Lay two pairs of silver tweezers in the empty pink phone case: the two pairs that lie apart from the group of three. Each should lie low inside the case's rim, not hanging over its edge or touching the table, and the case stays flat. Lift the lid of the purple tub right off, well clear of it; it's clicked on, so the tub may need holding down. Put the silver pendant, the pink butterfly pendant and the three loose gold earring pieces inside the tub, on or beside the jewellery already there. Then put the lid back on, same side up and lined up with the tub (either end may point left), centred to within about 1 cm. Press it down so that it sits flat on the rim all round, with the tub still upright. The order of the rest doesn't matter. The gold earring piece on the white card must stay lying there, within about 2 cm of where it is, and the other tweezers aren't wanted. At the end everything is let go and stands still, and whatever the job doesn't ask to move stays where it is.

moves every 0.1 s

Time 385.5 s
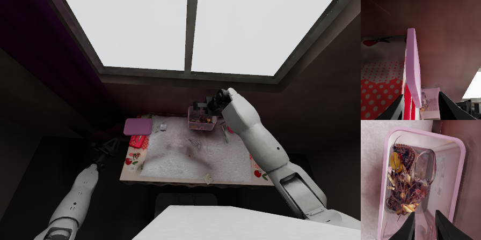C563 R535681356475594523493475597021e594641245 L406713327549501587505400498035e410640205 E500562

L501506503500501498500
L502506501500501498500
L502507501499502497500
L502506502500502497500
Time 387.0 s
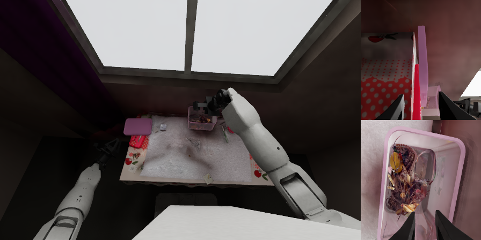C563 R535681356475594523493475597021e594641245 L406718328551499586501400499035e413641213 E500562

L512496510
L511497508
L509497508
L506498508
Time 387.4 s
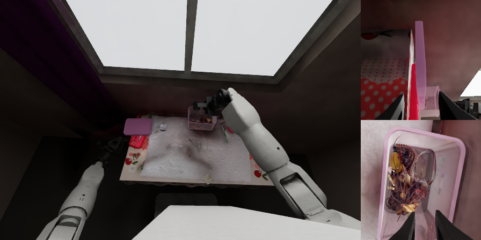C563 R535681356475594523493475597021e594641245 L411717331552499586500400499035e414642213 E500562

L505498509
L504497507
L504498506
L503499506
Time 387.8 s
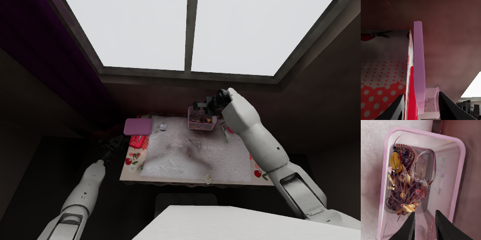C563 R535681356475594523493475597021e594641245 L412717333552498586500400498035e415643215 E500562

L503500507
L504499508
L503499507
L502500504
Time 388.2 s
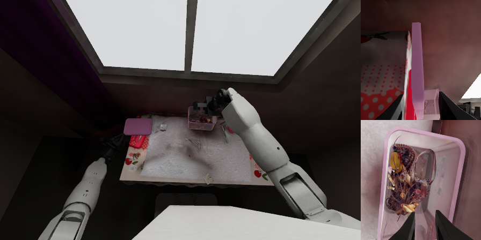C563 R535681356475594523493475597021e594641245 L414716336552498586500400498035e416643216 E500562

hold
hold
hold
hold
L499501500499500500465
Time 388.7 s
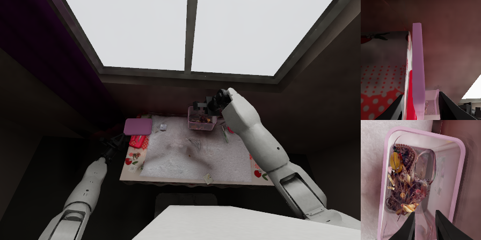C563 R535681356475594523493475597021e594641245 L414717336552499586500400498027e416643217 E500562

L500501500499500500465
L500500500500500500481
L500499500500500500489
L500497500500500499489
L500496500500500500489
